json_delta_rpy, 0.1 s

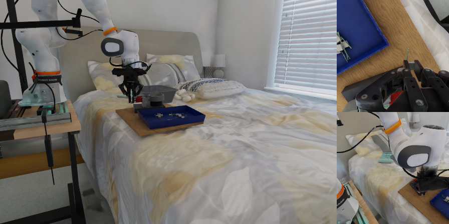R 394 -182 108, -1 2 -100, -86 50 2, 16. Camera 164 -1309 344, 35 90 -25, 93 -36 0

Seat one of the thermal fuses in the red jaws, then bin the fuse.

{"arm": {"position": {"x": -2.9, "y": 13.0, "z": -0.7}, "rotation": {"roll": 0.0, "pitch": 0.1, "yaw": 4.1}, "grip": 0.00}}
